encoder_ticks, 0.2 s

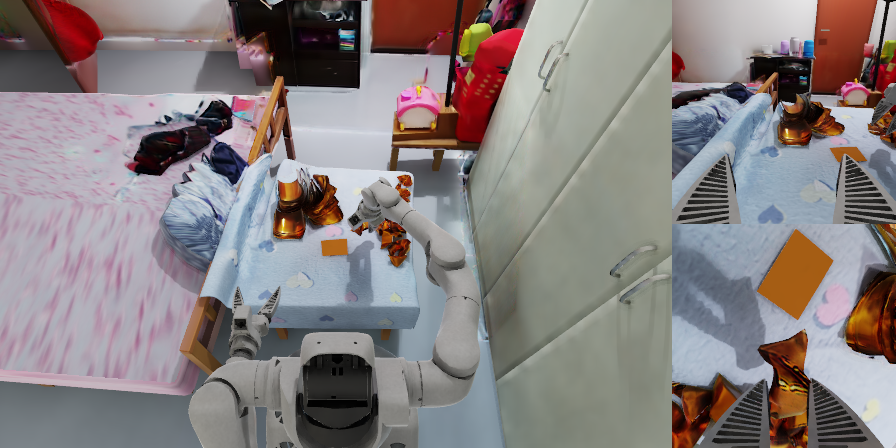R joints 24 -20 -88 -54 -18 0 64, 690 -97 84, 27 4 -96, 76 60 24, 45. L joints 126 -18 -6 -164 4 18 -20, 343 258 242, 94 -1 -35, 0 -100 2, 119. Camera -170 -17 1381, 56 3 -83, 1 -100 -2
2321,1823,1043,1431,1841,2046,2774,45,3478,1840,1979,180,2097,2249,1818,119

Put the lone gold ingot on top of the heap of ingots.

2315,1808,1049,1406,1839,1998,2767,44,3478,1840,1979,180,2097,2249,1818,119
